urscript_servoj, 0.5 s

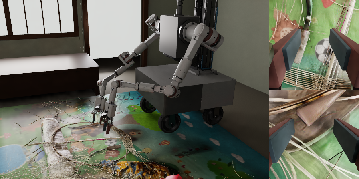R joints 138 -78 -147 -42 63 47 -34, 600 -137 19, 32 37 -87, 76 -64 0, 54. L joints -118 -87 143 -72 -12 81 -61, 609 214 128, 23 6 -97, 22 -98 -1, 40. Camera 941 1682 960, -32 -88 -34, -94 34 0
servoj([2.4006, -1.3612, -2.5676, -0.7359, 1.1012, 0.8195, -0.5890]) # right
rq_move(80) # right
servoj([-2.0656, -1.5108, 2.4981, -1.2607, -0.2111, 1.4182, -1.0713]) # left
rq_move(124) # left

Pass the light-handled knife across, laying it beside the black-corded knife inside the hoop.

servoj([2.3920, -1.3871, -2.5072, -0.7026, 1.0646, 0.8314, -0.6247]) # right
rq_move(78) # right
servoj([-2.0675, -1.5095, 2.5000, -1.2562, -0.2116, 1.4192, -1.0660]) # left
rq_move(119) # left
